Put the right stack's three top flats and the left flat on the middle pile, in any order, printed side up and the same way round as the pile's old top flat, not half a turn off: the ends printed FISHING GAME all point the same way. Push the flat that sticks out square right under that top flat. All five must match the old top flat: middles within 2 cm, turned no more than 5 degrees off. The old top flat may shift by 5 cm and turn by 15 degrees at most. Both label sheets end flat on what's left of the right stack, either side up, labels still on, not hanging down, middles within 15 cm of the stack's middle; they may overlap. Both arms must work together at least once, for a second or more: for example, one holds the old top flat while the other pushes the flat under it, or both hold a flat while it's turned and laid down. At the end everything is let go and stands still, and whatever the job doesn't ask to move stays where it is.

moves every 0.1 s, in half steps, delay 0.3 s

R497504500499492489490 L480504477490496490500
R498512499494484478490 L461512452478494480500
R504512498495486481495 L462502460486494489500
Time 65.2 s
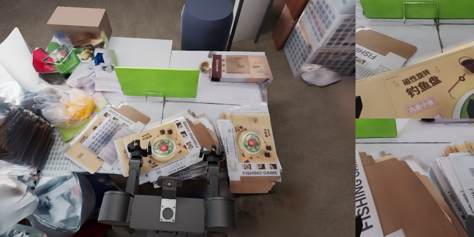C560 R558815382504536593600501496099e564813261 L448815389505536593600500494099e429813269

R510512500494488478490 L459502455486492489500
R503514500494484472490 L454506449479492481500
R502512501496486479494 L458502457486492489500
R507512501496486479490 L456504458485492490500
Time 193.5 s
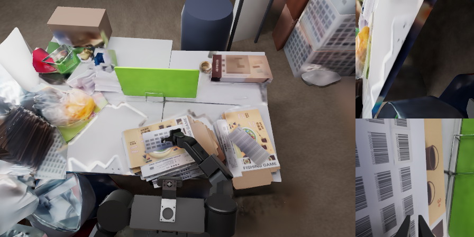C560 R493823410460564566489425566004e571788330 L407844305486541590540585467098e394768215

R490528490
R492528484
R497526468
R503522454
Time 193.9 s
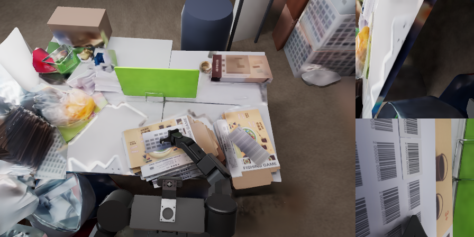C560 R491828412459564566488425565000e568788331 L407844305486541590540585467098e394768215

R511522430
R532522423
R531520441
R528522438
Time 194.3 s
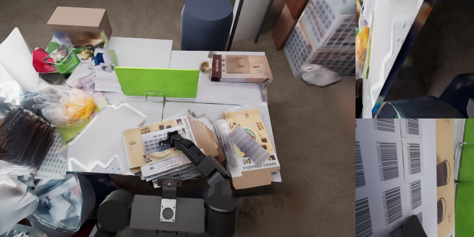C560 R489828409458563566488424564000e568790329 L407844305486541590540585467098e394768215

R530520429
R529522437
R529520437
R531520431
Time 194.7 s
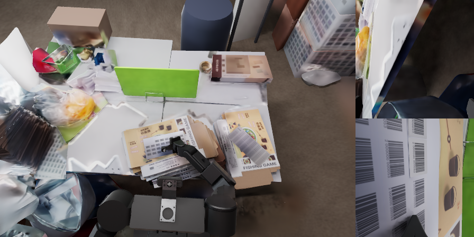C560 R494828397458562566488424564000e576794321 L407844305486541590540585467098e394768215

R528522438
R528520438
R531520431
R531522438494500498500
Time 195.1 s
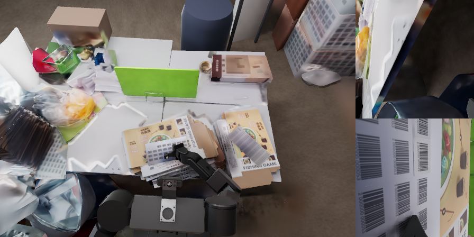C560 R499828386458562566488424564000e583796312 L407844305486541590540585467098e394768215

R529520437
R533520432
R529522437
R524520453
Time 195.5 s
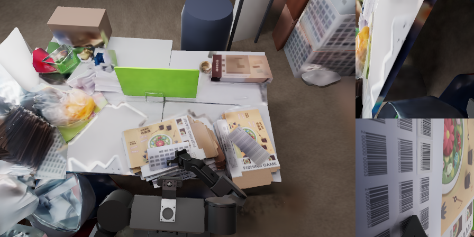C560 R502828377458562566488424564000e588797305 L407844305486541590540585467098e394768215

R521520460
R520498465
R515478474
R507454475512502501500
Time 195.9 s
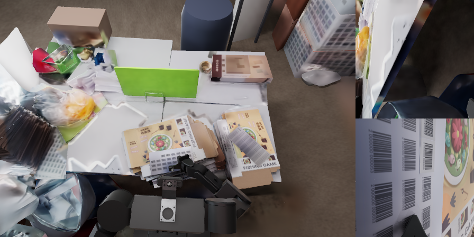C560 R506828368457562566488424564000e593797298 L407844305486541590540585467098e394768215

R498432473529504502500
R500456444531502499514
R498480422530500501510
R503510408521500499521
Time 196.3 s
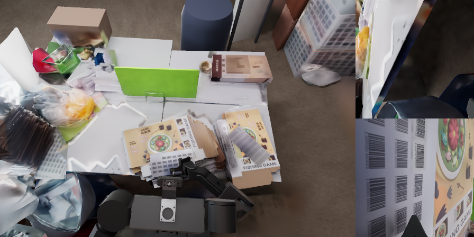C560 R508825364459562566487424564000e596796295 L407844305486541590540585467098e394768215

R504520414516498500512
R502516433514498501507
R504514460506500499500
R503514467504500498513
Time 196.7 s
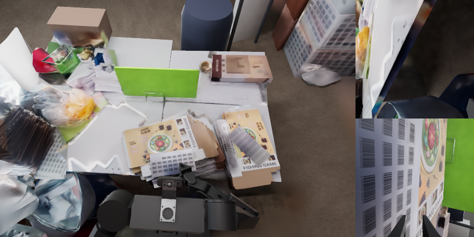C560 R510818351462543582489410542018e600797282 L407844305486541590540585467098e394768215

R505508471510502497513
R507518462507502498508
R503518464504500498500
R506518477
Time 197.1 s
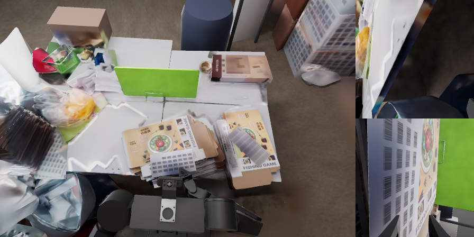C560 R510818344461535585490406534030e601797276 L407844305486541590540585467098e394768215

R508518481502500497500
R508516481505502497500
R506522477
R504520475501500496500
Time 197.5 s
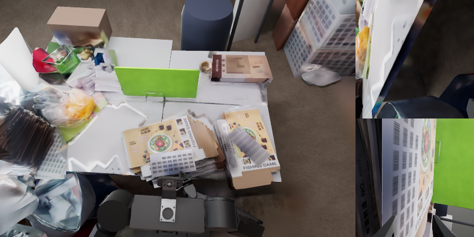C560 R510818339461532586490405530034e602796272 L407844305486541590540585467098e394768215

R505514484
R506516489
R504514495
R504512495
